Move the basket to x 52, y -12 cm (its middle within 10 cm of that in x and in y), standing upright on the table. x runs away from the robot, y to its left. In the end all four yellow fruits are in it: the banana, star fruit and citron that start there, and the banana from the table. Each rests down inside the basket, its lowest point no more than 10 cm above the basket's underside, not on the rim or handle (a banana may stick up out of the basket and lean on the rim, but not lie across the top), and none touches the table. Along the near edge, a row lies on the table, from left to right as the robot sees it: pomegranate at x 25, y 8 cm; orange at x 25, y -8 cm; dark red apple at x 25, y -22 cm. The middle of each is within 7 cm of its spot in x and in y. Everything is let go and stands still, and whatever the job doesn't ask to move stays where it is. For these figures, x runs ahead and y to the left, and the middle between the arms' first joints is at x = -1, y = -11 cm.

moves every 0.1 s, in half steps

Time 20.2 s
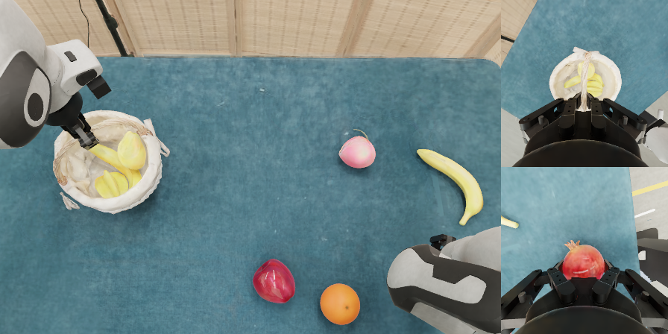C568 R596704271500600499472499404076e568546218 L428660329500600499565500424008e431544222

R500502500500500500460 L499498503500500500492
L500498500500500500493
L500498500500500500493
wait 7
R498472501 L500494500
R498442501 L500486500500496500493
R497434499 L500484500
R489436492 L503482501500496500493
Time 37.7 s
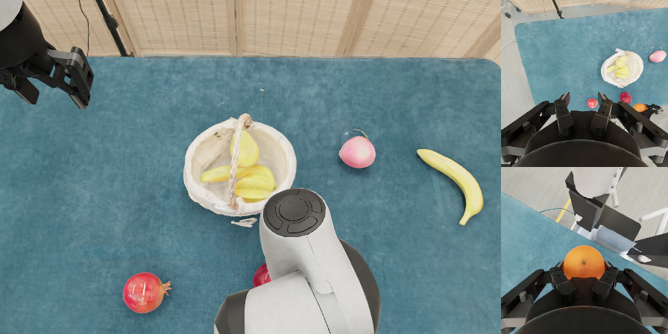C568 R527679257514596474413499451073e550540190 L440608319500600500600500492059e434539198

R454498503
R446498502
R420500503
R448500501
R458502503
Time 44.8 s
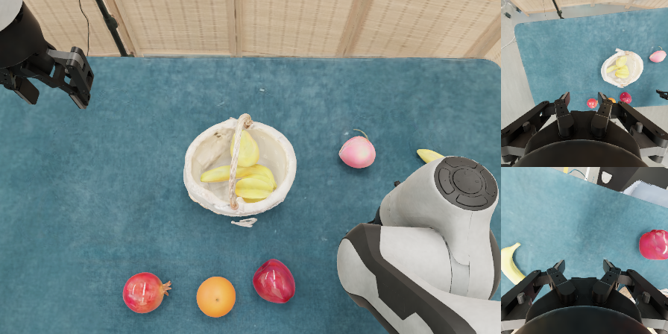C568 R568682289501600502404502471080e560541203 L440608319500600500600500492059e434539198

R543502515505504502495
R552502519505506502495
R577504524508504502500
R553506517
R542504518504502503500
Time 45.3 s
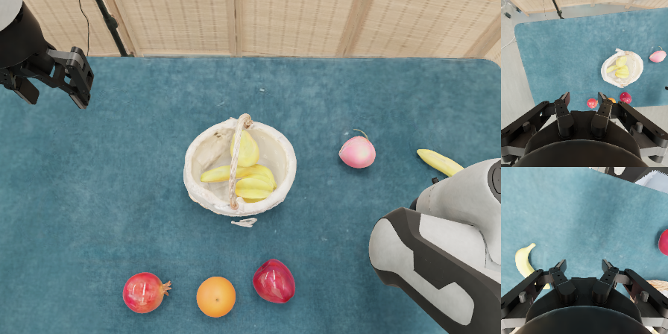C568 R581683293500600507403502474075e562542207 L440608319500600500600500492059e434539198

R552502519505504502500
R575504525508506502500
R552506515505504502500
R542504518504502503500
R553502521505504502500
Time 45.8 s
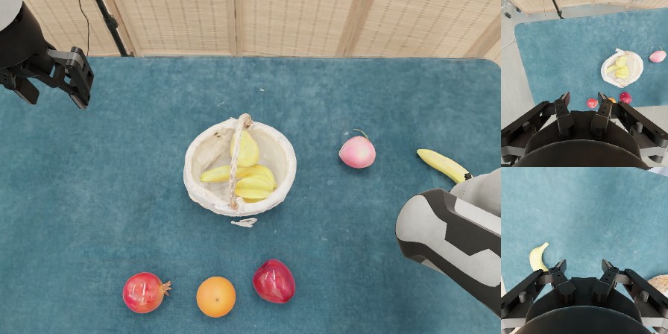C568 R594683297498599513402501478075e565543211 L440608319500600500600500492059e434539198

R577504524508504502500
R552506515
R542504518504502503500
R551502522505504502500
R575504525506506503500
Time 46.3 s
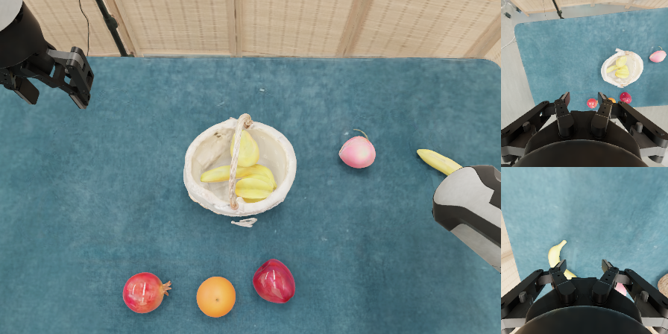C568 R610683302498598519402501482075e568546216 L440608319500600500600500492059e434539198

R552506515
R542504518504502503495
R548502521506504503495
R566504520508504502500
R553506517
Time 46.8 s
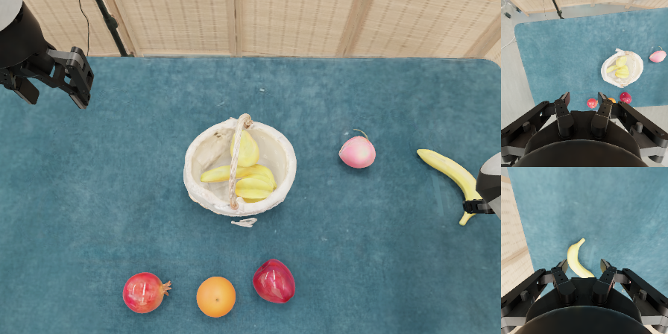C568 R625683305497597524401500485069e573549222 L440608319500600500600500492059e434539198

R530504518504502503500
R526502513
R527504508504502503500
R520504507
R514504508
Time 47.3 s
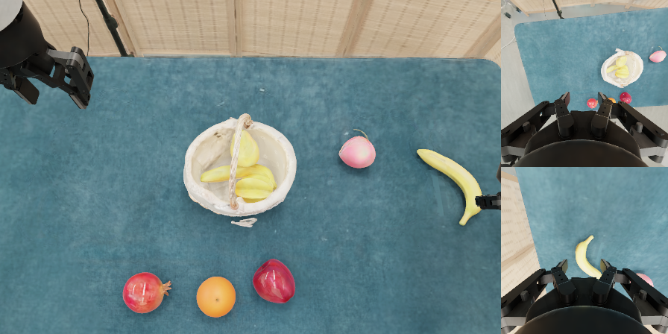C568 R631683308496596526401500487069e576550224 L440608319500600500600500492059e434539198

R514504508
R516502507501500502500
R515502506
R515504506503500501500
R507504505
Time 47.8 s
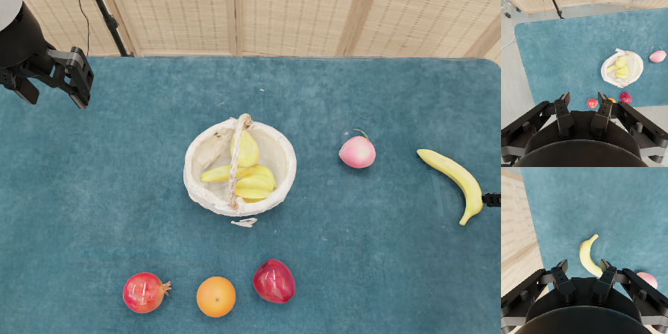C568 R634683309496596528401499487069e578551225 L440608319500600500600500492059e434539198

R504504503
hold
hold
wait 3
R499528510
R495554516498502501500
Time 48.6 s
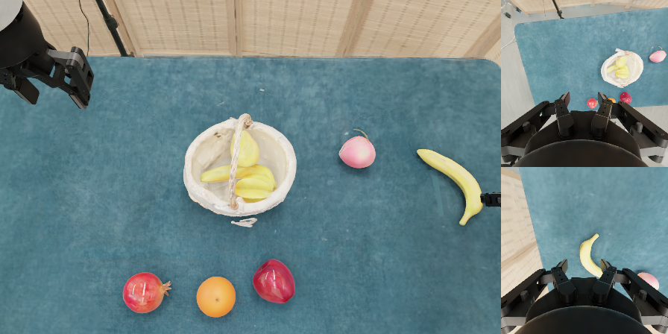C568 R634687310496596528401499488069e579553227 L440608319500600500600500492059e434539198

R496572521498502501493
R498562522500500500493
R501542518502500499495
R500532512
R498528508500500500496
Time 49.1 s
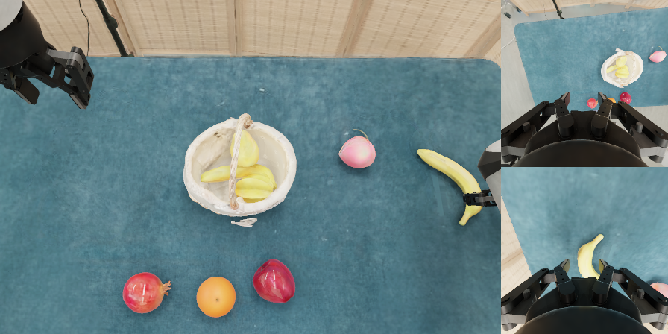C568 R633700314496596527401499488062e583561236 L440608319500600500600500492059e434539198

R499524507
R502518508
R501516506
R498514505
R500514504
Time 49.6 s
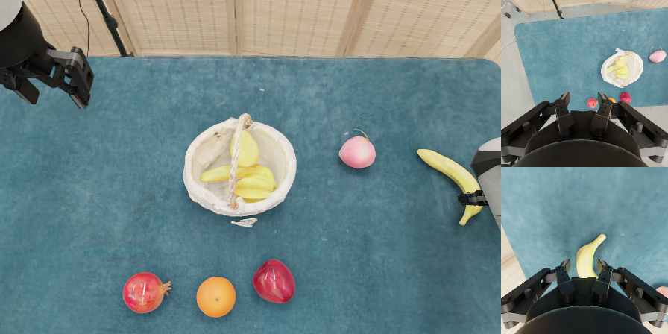C568 R633705315496596527401499488058e585564239 L440608319500600500600500492059e434539198

R500514504
R500508504
R499504503502500499460
R501502502502500499460
R500502500500500500460
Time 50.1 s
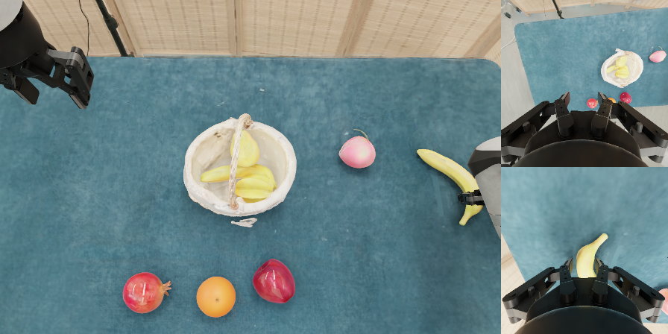C568 R633707316496596527401499488042e586565240 L440608319500600500600500492059e434539198

R500504500500500500460
R501502502500500500463
R500502500500500500467
R500502500500500500467
R500502500500500500467
R496466500
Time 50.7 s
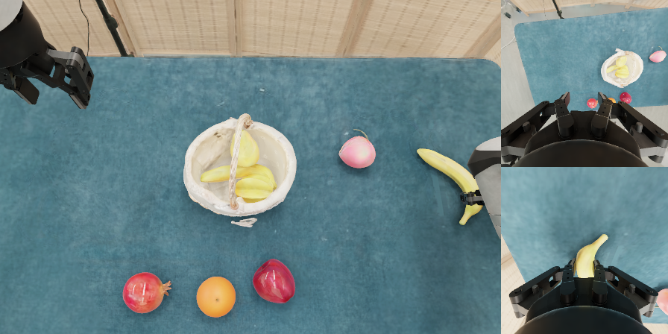C568 R633706316496596528401500488032e585564239 L440608319500600500600500492059e434539198

R494428501
R463396500500486496490
R437396498499474489490
R418414497497470483490
R417418498497470481490
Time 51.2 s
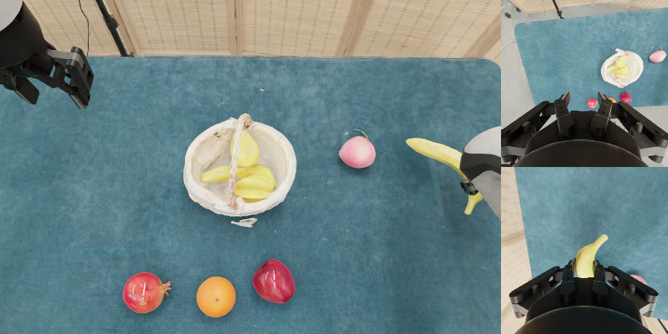C568 R621684318499596528405508470032e574552227 L440608319500600500600500492059e434539198

R414422497497470483490
R409426498497468483490
R418448497499474487490
R432462497500480488490
R443472497499480489490
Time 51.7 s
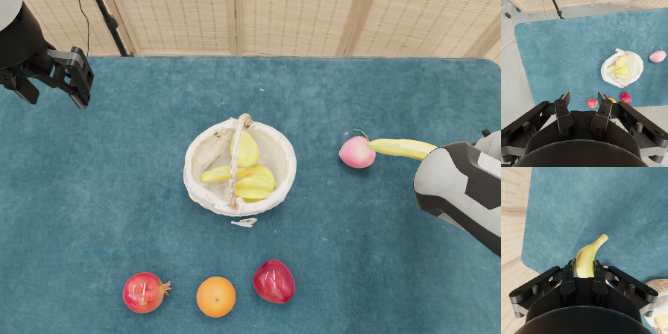C568 R600669319505596528418520447032e565544214 L440608319500600500600500492059e434539198

R461478499500488491490
R453478498498488492490
R446480498499482489490
R427472500499480489490
R448480497501488493490
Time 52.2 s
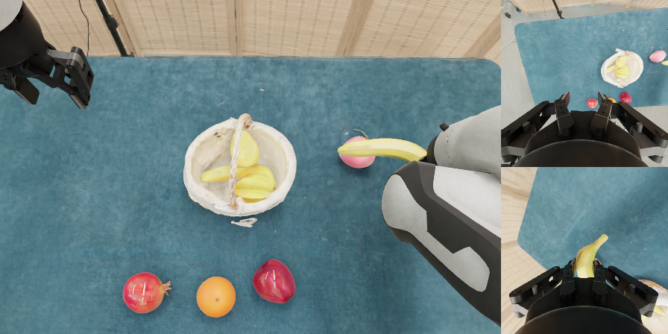C568 R585663320508595529428526435032e562542208 L440608319500600500600500492059e434539198

R459484495499488494490
R449484499500482491490
R426478502499480489490
R450484496500488491490
R460488497500488491490
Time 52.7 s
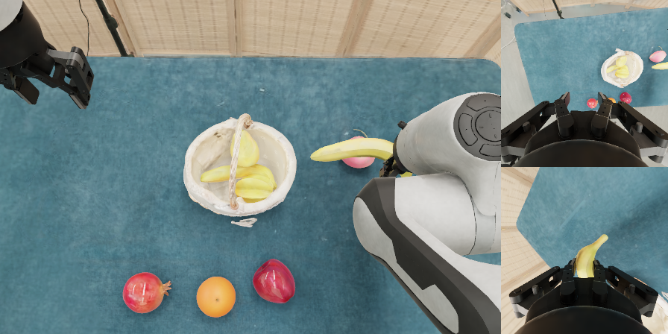C568 R572660321511595530441531426032e560541204 L440608319500600500600500492059e434539198

R450486500500482491490
R424482503500480491490
R449484499500488491490
R459488500500488491490
R450488500499484489490
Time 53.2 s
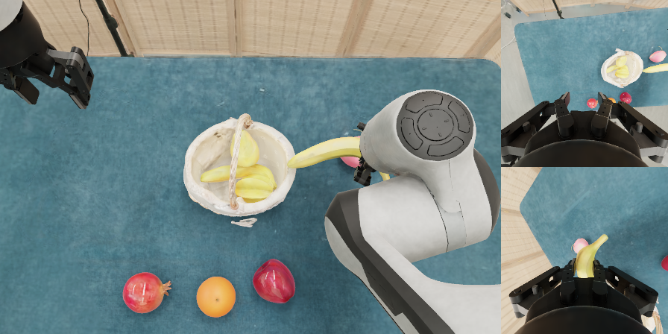C568 R558657322513594532456535417032e558541203 L440608319500600500600500492059e434539198

R436486501500484491490
R450486500500488491490
R470490500501490493490
R475492500499492494490
R475494500500494496490
